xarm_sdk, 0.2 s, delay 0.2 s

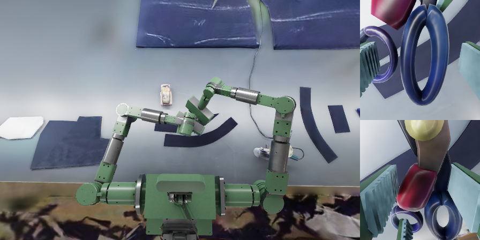R 397 -77 135, -19 18 -96, -71 -70 1, 43. L 348 -52 146, 6 -5 -100, -54 -84 1, 66. Camera 47 1 1308, 29 0 -96, 1 -100 0
right.set_servo_cartesian([397.0, -77.0, 135.3, 179.3, 15.3, -45.4])
right.set_gripper_position(426)
left.set_servo_cartesian([348.4, -52.2, 146.3, 179.7, -4.6, -33.0])
left.set_gripper_position(654)

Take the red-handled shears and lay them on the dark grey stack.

right.set_servo_cartesian([398.1, -79.1, 135.2, 179.5, 15.7, -45.0])
right.set_gripper_position(0)
left.set_servo_cartesian([349.4, -51.8, 133.1, 179.9, -4.6, -33.0])
left.set_gripper_position(246)
